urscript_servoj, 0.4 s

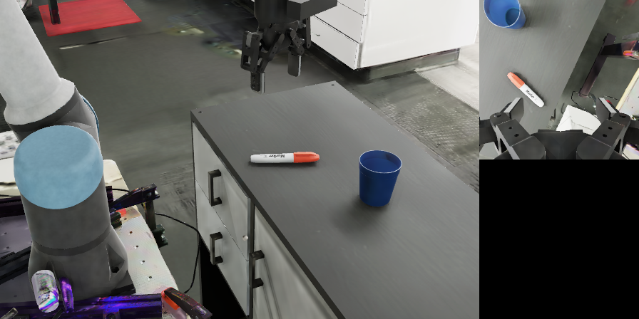R joints -190 -107 121 -104 -92 58, 372 62 583, 0 -3 -100, -93 -38 2, 85. Camera -57 -726 1023, 35 76 -56, 91 -42 0
servoj([-3.3156, -1.8709, 2.1120, -1.8160, -1.6033, 1.0086])
rq_move(0)

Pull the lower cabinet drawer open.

servoj([-3.1217, -1.7459, 2.1998, -2.0124, -1.6384, 1.5907])
